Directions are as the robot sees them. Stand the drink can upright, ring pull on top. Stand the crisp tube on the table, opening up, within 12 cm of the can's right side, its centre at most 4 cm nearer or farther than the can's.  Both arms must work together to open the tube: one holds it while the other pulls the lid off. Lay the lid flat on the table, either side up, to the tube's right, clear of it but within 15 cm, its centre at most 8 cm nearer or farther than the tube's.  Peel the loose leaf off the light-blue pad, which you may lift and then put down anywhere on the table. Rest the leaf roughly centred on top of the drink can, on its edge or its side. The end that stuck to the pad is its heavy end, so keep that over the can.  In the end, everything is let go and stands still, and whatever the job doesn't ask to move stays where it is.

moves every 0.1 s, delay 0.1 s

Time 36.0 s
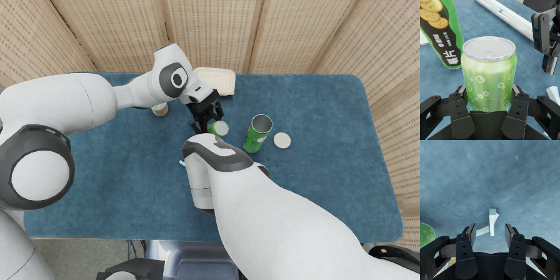C569 R492696296457585529444500417042e537555220 L508691329550571450432496427053e423589270

L529480489481493471490
L528478489481493471490
L525480492485493474490
L522482495489493478490
L516485500493494483490
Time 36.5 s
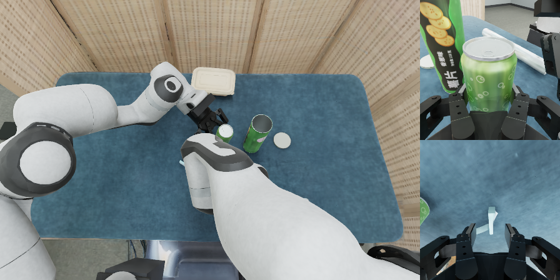C569 R492696296456585529445500417042e537555220 L516693323569545442438495422053e418600274

L511487503496496487490
L508488506499497491490
L506489508500498493490
L506491507501499494490
L505494508501499494490
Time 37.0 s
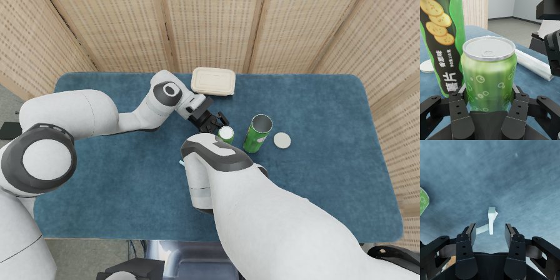C569 R492696296456585529445500417042e537555220 L518694322572538442439496421053e416605275

L504497508502500495490
L503497508502500495490
L502499508502501496490
L501501509503502498490
L501501508503501498490
L501501507503501498490
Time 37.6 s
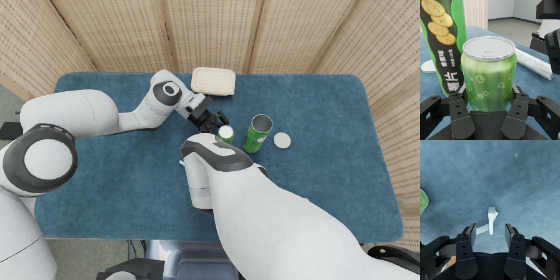C569 R492696296456585529445500417042e537555220 L518695323573538442439497421053e416605275

L501501506502501498490
L501501506502501498490
L501501506502501498490
L501501505502501498490
L502501504
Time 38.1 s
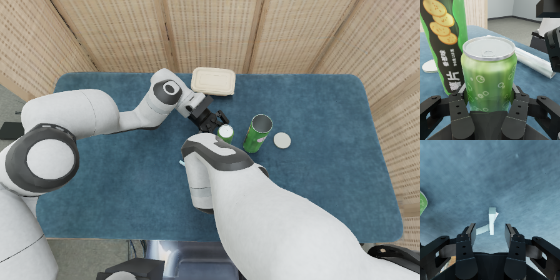C569 R492696296456585529445500417042e537555220 L517695324572538442438498421053e416606275

L502500502
hold
hold
hold
hold
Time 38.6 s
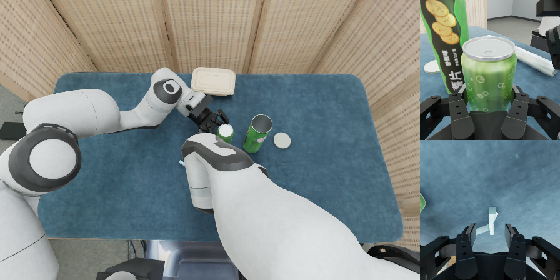C569 R492696296456585529445500417042e536555220 L518695325572538442438499422053e417607276

R493511503 L501500499500500499532
R487523505500501501500 L501500499500500499532
R483531508 L501500499500500500532
R481536511 L501499499500500500524
R483531511 L491491507500500500511
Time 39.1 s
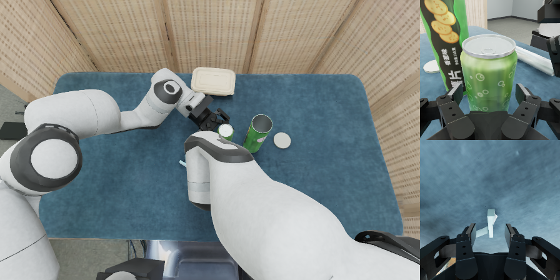C569 R490701297456584530444500417042e535558224 L518695325572537442438499422080e417607276

R486524510 L481483515
R489515509 L471479519501502501500
R492508508 L464478517500504501500
R494502506 L462481511501508503500
R496499504 L463486506501510504500
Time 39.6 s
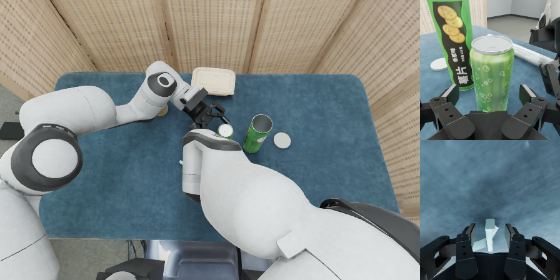C569 R486709299456585529444499417042e530564231 L511692330571539442436501423085e417608276

R497498503 L466492499503515506500
R497498502 L469498494504518506500
R497498502 L472503490506521506500
R497498501 L475507488507523506500
R497498501500500500460 L475508487508524506465
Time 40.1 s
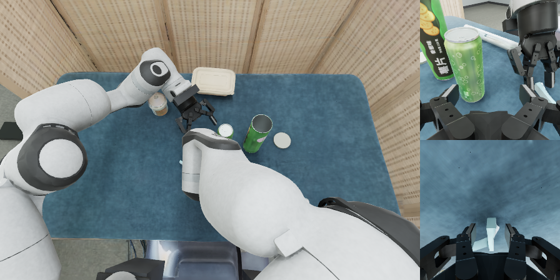C569 R486709300456585529444500417042e530564231 L498692330555548432422500437085e419608276

R498499500500500500460 L474508487508525506465
R499499500500500500460 L472507487509525505468
R500499500500500500476 L471507487509525505483
R500500500500500500488 L469505487510525504500
R500500500499500500488 L467503486510525504500
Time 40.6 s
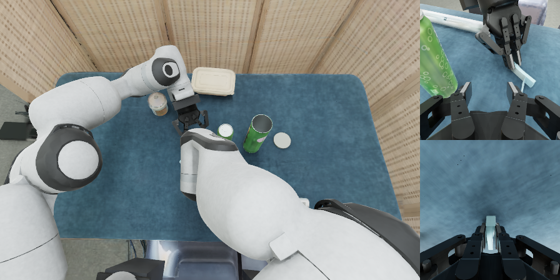C569 R485709300456585530444501417012e529564231 L489699326528560425406501465050e424609277

R500500500499500500488 L466501485510525504500
L464499482511525504500
L472500478508518503500
L481501477505511503500
L486501476503506502500e496469489
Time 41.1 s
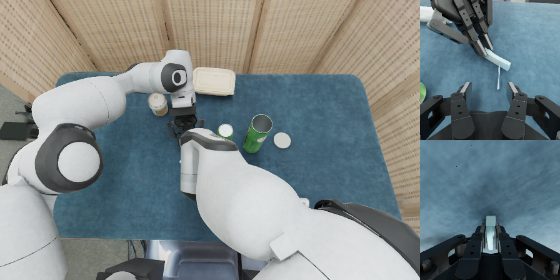C569 R485709300456585530444500417012e529564231 L481705322507569428400502492050e426606276

L488502478502503502500e495473490
L489499482
L490496484
L492494486
L492494486
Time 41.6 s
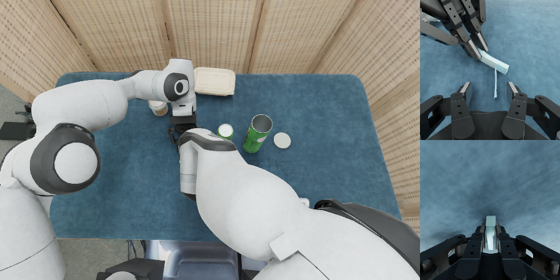C569 R485709300456585529444500417012e529564231 L480709318504570429400501495050e426603275

L492492488
L491493487
L491493487
L491492488
L491492488
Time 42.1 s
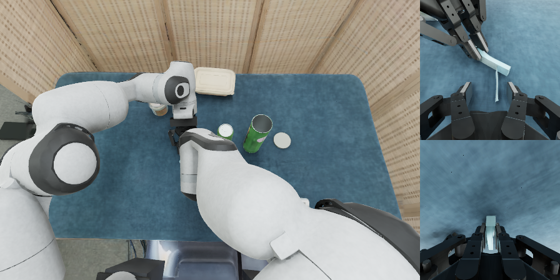C569 R485709300456585529444500417012e529564231 L480711316503570429400500496050e426602275

L491492489
L491492490
L491492490
L494493490
L499495490
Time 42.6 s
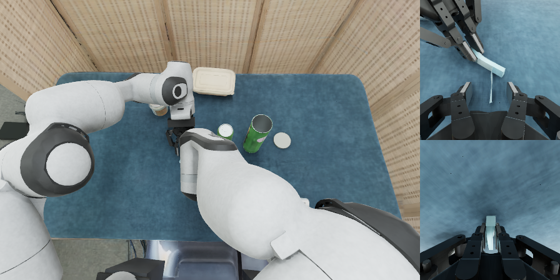C569 R485709300456585529444500417012e529564231 L478710316503571430400500495050e424599274

L503498492
L506500495
L505501498
L504502501
L503501502
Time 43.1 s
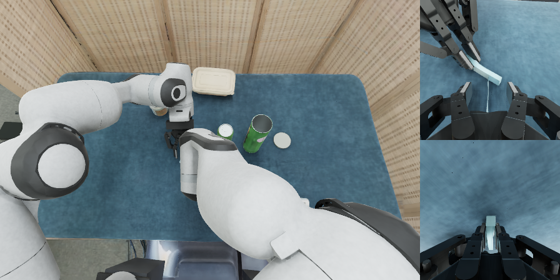C569 R485709300456585529444500417012e529564231 L477708313503571430400499496050e424596273

L502501503
L502501503
L502502503
L502502503
L501502503
L501502503
L501502502
hold
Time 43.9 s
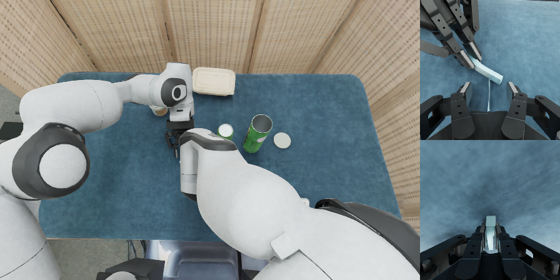C569 R485709300456585529444500417012e529564231 L478708313503571430400500496050e424597273

hold
hold
hold
hold
hold
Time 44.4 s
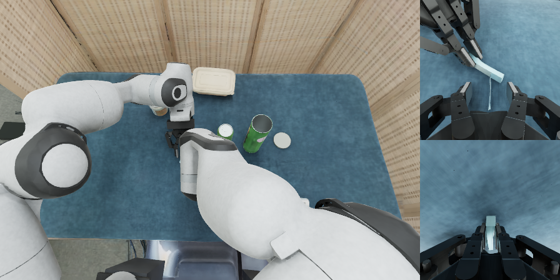C569 R485709300456585529444500417012e529564231 L478709314503571430400500495050e424597273

L499498499
L499497499
L499497499
L500498499500500500460
L500498499500500500460
L500498499500500500460
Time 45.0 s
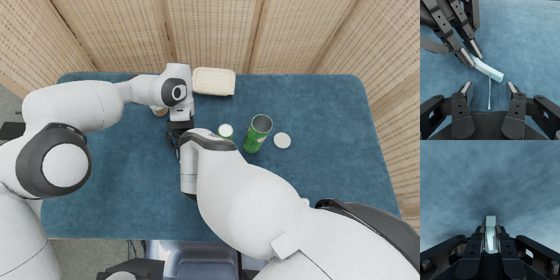C569 R485709300456585529444500417012e529564231 L478709314503571429400500495040e424598274

L500498499500500500468
L500498499500500500484
L500499499500500500494
hold
hold
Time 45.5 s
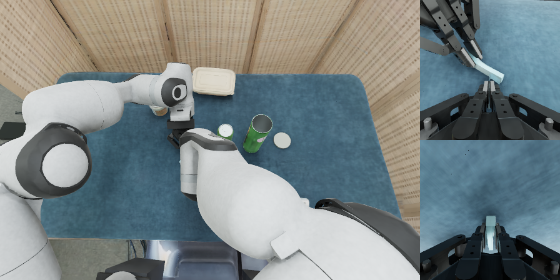C569 R485709300456585529444500417012e529564231 L478709314503571429400500495002e424598274

hold
hold
hold
hold
hold
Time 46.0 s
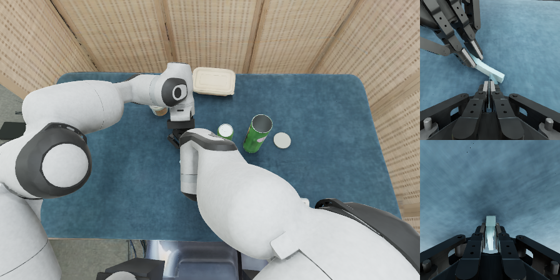C569 R485709300456585529444500417012e529564231 L478709314503571429400500496002e424598274

L499499502
L500498505
L502496510
L504495514
L507483516500498500499
L510473516500495500499
L512464515500492500499
L510458513500489501499
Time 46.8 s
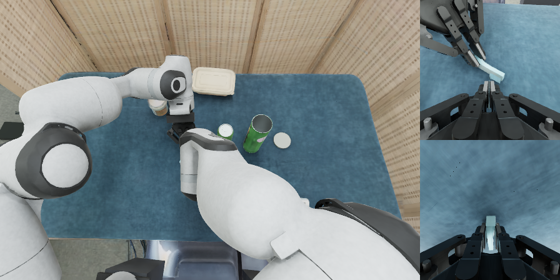C569 R485709300456585529444500417012e529564231 L479703317506570429400501493002e424597273

L508454509500485502499
L506452506501481502499
R500499500500500500528 L504451503501479502499
R500499500500500500528 L502452499500478502499
R500499500500500500528 L503455498501477503499
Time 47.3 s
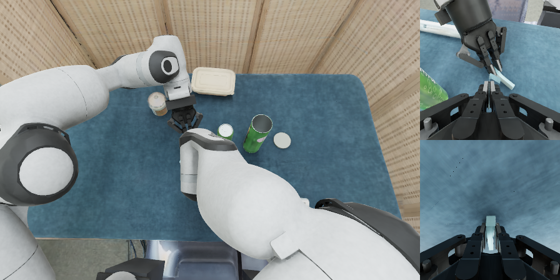C569 R485709300456585529444500417018e529564231 L484685322521569431404502473002e422590270

R500499500500500500517 L504458497501477503499
R504488497500500500505 L508462498502477503499
R508476494 L511466498502477503499e499459468
R511465492 L517474500502476504499e503463471
R513454490500503502500 L522480501501476504499
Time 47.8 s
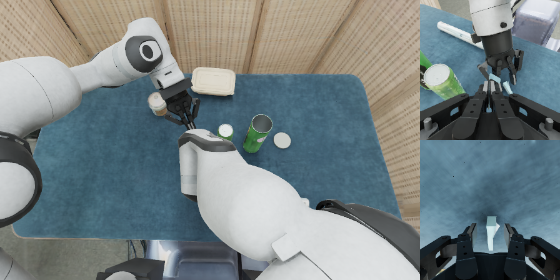C569 R486708300457586528446501416040e530563230 L488668323540568439416502446002e418578262

R513448490500503503500 L528489503501476504499
R514446490500503503500 L533495504501477504499
R513449490500503502500 L534501505501478504499
R511455490500503502500 L532503505501480503499
R509463491500503502500 L527505505501483503499
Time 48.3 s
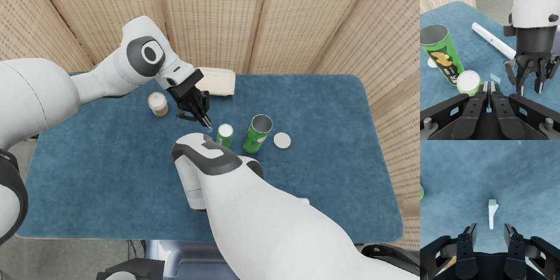C569 R489693298457586529446501416040e536555219 L501662326555569452434501425002e420571256

R508475492499503502500 L517505503501488503499
R507480494499503502540 L513504503501490503499
R507483495499503502540 L512503503501491503499
R506484496499502502540 L512503504501491503499
R505483496499502502531 L512503503501492503499
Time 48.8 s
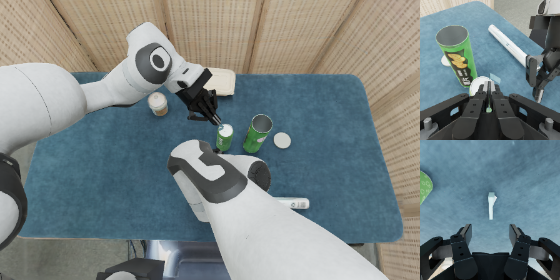C569 R490685297457585530446502416061e540551211 L508663328561568460444500417002e421570255

R505483496499502502519 L511503502502492503499
R504483496498503503507 L510502502502493503499
R504484496498503503500 L509502501502493504499
R504485495498502503500 L509502501501493504499
R504487496499502503500 L506502500501494503499
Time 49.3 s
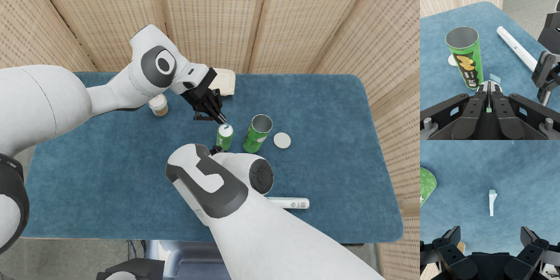C569 R491682297458586530446502416085e541550208 L512663329563568464450500413002e422569255

R504490496499502503500 L504502500502496503499
R504492496499502502500 L501503500502497503499
R503493497498502502500 L500503500502497503499
R503494497498502502500 L500502500502498503499
R503493497498503503500 L500502499501498503499
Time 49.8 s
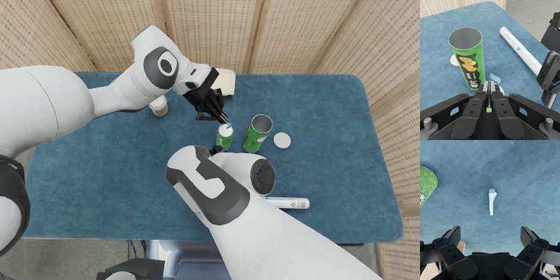C569 R491680296457586530446502416085e542549206 L513663329564569465452500412002e423569254

R503494497499502502500 L500502499501498503499
R502495498
R501497498
L498501500
hold
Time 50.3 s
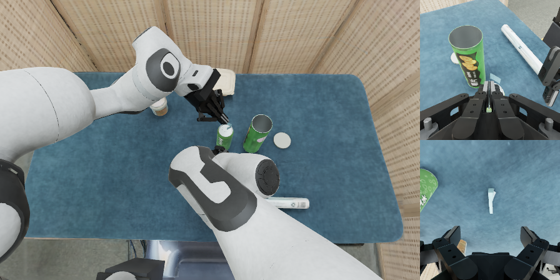C569 R492679295456585530444500417085e543548204 L513663329562571467454500411002e424567253

hold
R499501501
R499501502
R500501502
R500501501
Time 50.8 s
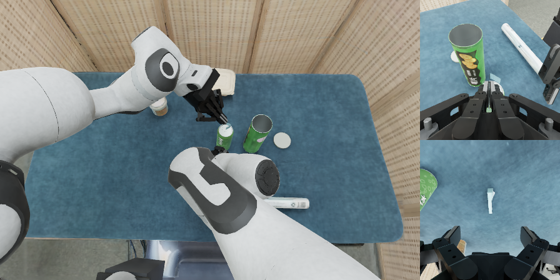C569 R492678295456585529444500417085e543548204 L513664329562571468454499411002e424567253

R500501501
R500501501
R500501501
R500501501
R500501501
R500501501
R500501501
R500501501
R500501501
R500501501 L502511502
R500501501 L503522503501500498499
R500501501 L503525503
R500501501 L503526503
R500501501 L502521503
R500501501 L502516503
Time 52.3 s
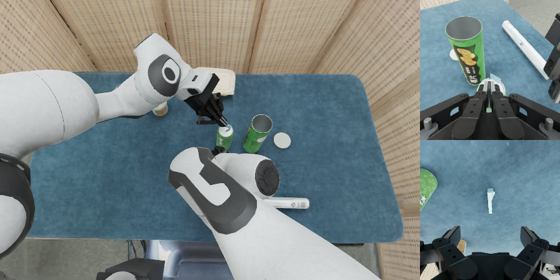C569 R492678295456585529444500417085e543548204 L513669329563571468455500411002e424569255

R500501501 L502510503
R500501501 L501507503
R500501501 L501505503
R500501501 L501504503
R499501502 L501504503
L501504503
L501504503501501500528
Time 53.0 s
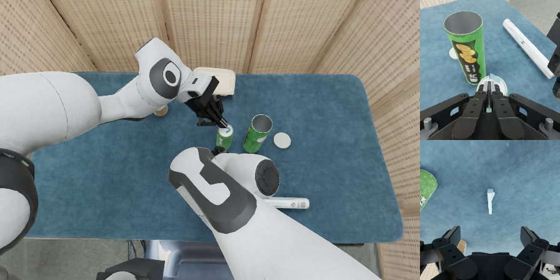C569 R492679295456585529444500417085e543548204 L513671329564570468455500411002e424571256

L500504502501501501528
L500503502501501501526
L499501502500501501513
hold
L499500502
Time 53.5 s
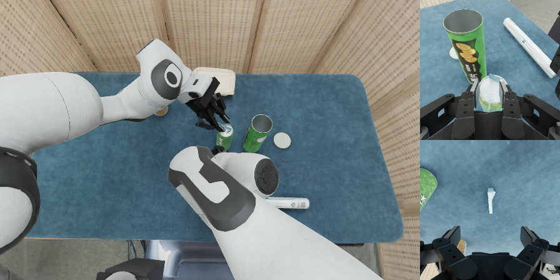C569 R491679296456585529444500417085e543549205 L514672329564570468454501411030e424571257

hold
hold
hold
hold
L500499498
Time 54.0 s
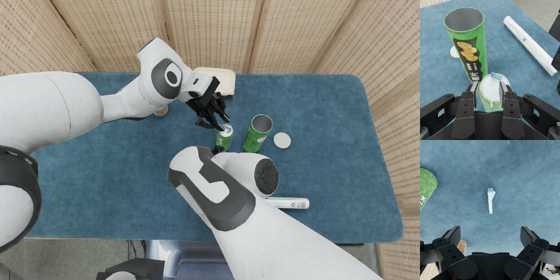C569 R491679296456585529444500417085e543549205 L514673330563571468454502411030e424571257

L499495497
L498491497
L498482497
L498474497
L498464497
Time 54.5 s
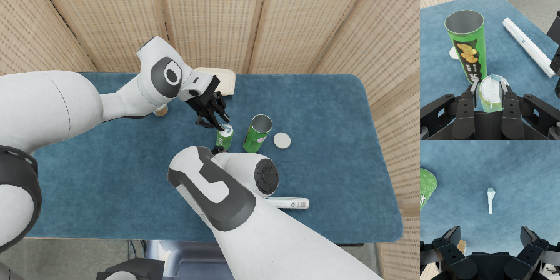C569 R491679296456585529444500417085e543549205 L514671330563570467453500411030e424571257

L497455496
L496448494500499501540
L495445493500499501540
L494446492500499501540
L495448492500498500540
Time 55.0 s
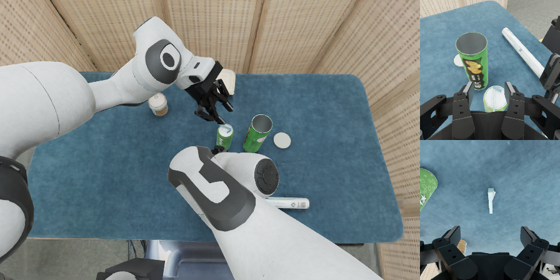C569 R492679296456585529444500417085e543549205 L514657331562571466453499412051e425568253

L496462492500498499528
L498476492500498499516
L499487491
L500492491499498498500
L500493491499498498500
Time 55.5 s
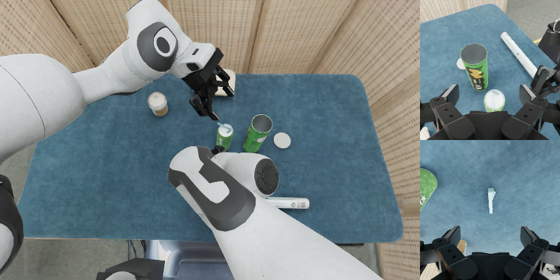C569 R492679296456585529444500417085e543549205 L513648331561572467453500412085e425564249

L500493491499498498500
L499494491
L497496492
L497498494
L498499497
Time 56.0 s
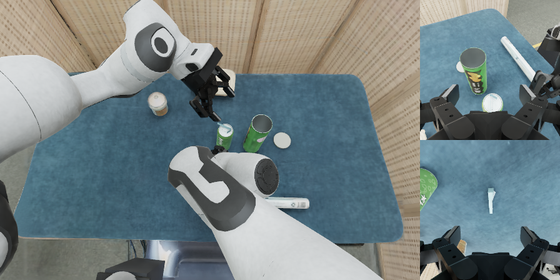C569 R492679296456585529444500417085e543549205 L514646330563570467454499411085e425563248

hold
hold
L501501503
L501501503
L501501503
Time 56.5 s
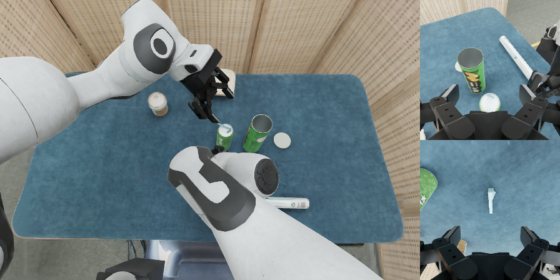C569 R492679296456585529444500417085e543549205 L513646328562571467454499411085e425562246

L501501503
L501502503
L501502503
L501502502
L501502502
L501502501
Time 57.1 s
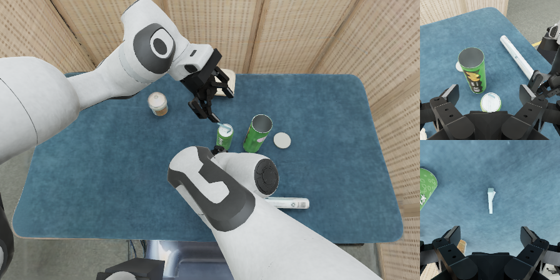C569 R491679296456585529444500417085e543549205 L513646329562571468454500411085e425562246

L501501501
L501501501
L501501501
L501501501
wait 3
L501499501
L501499501
L501499501
L501498501
L501498501
hold
hold
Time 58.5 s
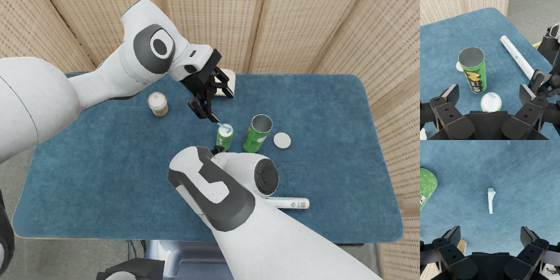C569 R491679296456585529444500417085e543549205 L513646329563571468454500411085e425562247

hold
hold
hold
hold
hold
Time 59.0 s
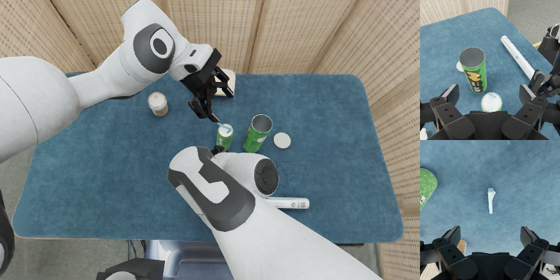C569 R491679296456585529444500417085e543549205 L513646329563571468454500411085e425562247

hold
